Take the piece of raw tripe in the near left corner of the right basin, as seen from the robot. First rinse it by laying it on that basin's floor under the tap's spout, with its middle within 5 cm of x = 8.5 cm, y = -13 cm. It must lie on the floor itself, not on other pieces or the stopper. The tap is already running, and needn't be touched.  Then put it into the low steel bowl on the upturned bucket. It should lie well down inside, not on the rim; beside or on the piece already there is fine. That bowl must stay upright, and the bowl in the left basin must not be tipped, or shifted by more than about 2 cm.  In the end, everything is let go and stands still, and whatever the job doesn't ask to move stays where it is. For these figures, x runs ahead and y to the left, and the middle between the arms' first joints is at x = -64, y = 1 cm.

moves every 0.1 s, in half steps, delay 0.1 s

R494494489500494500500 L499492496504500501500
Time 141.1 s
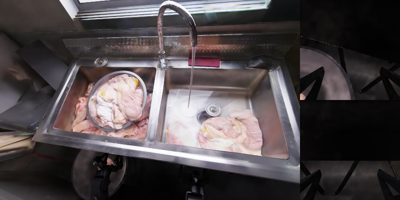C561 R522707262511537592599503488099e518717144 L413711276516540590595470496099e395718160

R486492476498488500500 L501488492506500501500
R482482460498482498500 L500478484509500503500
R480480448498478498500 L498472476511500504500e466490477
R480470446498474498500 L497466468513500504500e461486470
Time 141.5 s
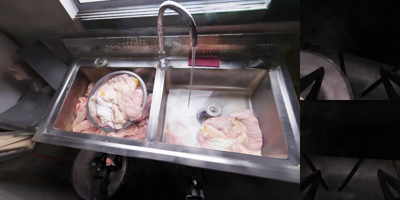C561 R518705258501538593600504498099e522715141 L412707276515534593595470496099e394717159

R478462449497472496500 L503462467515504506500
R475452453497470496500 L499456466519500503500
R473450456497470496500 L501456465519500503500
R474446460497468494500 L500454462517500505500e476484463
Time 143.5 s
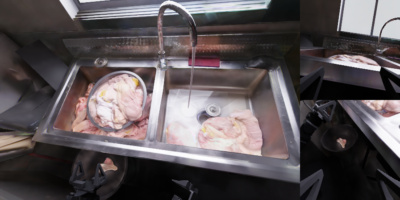C561 R490653233425555537550510586091e579676183 L407654259503458591598485490099e388714152

R492452529491494491500 L500422502535498503500
R485450535489494494495e503428585 L498424502535496503500
R486454541487496494500e506416576 L499428504533496503500
R495462549484502488495 L499456506519498503500
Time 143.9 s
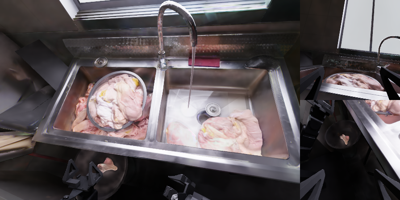C561 R488644237427562528546514588086e581662199 L407639259501438579599488489099e388717163

R496466555482506489500 L501484506507500503500
R486466557480504491495e486428565 L503504504
R487470559480506491500e488418554 L503506504
R500476567482514487495 L503506506
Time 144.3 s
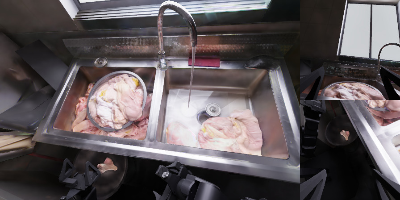C561 R487639245434572521550521584080e580649211 L406635259500433575599488489099e388718168

R498482567480514489500 L503506506
R492486568480514491495e478438544 L503506504
R495488572482516489500e483428535 L501504504
R507494572484520486495
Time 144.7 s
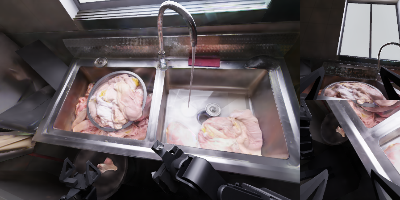C561 R486636257442580517560527576074e576636220 L406635259501434575599489489099e388718168

R507502572484520486500
R507512572484518486500e478446526
R512510575488518486500
R521516574487518484500
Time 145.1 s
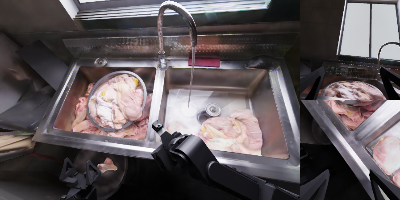C561 R489638269453587514571529564070e573626224 L407635260501434575599489489099e388718168

R519526570485516484500e477448520
R526534567487516482500
R530536564489516481500
R517526542492510489500e481462511
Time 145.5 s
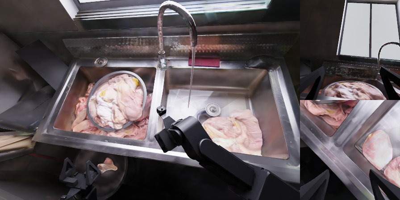C561 R494644281465593510581525554070e570617227 L407635260501434575599489489099e388718168

R518530536492506487500e481462511
R528534540493504481500
R522534537494506487500
R516546528492502487500
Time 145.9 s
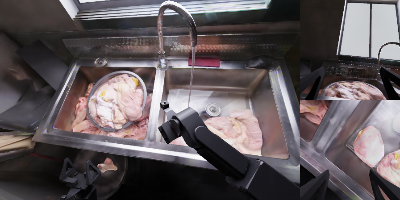C561 R498650288474596505585520549070e566612230 L407635260501434575599489489099e388718168

R520560523489498483500e474478518
R519564521487500484500e470472519
R523558519491500481500
R521550519495496483500
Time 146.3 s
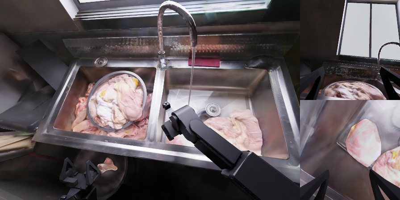C561 R502662291484599498586515549070e562610233 L407635260501434575599489489099e388718169

R518564513491494483500
R515576508489492483500e469496525
R516588502489490483500e467496525
R522578499489492481500
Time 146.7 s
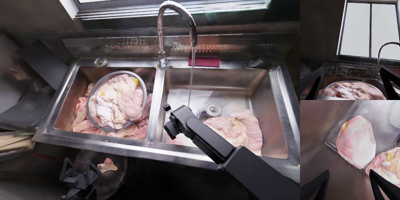C561 R506674292495600493584508553070e559610236 L407635260501434575599489489099e388718169

R513540506496494488500
R509540505497494492500
R506548499495494493500e472488516
R505552495495494493500e467484519
